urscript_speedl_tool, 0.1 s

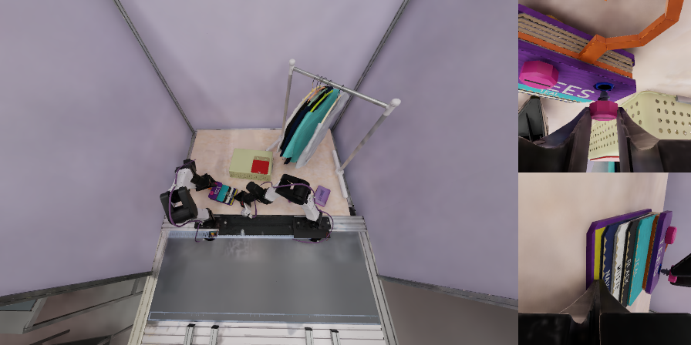R -182 945 318, -88 44 -18, -47 -88 10, 0. L -318 887 395, 22 97 9, -30 -2 95, 23. Camera 962, -3 88 47, 100 3 0

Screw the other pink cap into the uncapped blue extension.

speedl(in_tool([0.000, 0.000, 0.000, 0.00, 0.00, 0.00]), a=5) # right
rq_move(255) # right
speedl(in_tool([0.015, 0.005, -0.004, 0.00, 0.00, 0.00]), a=5) # left
rq_move(235) # left
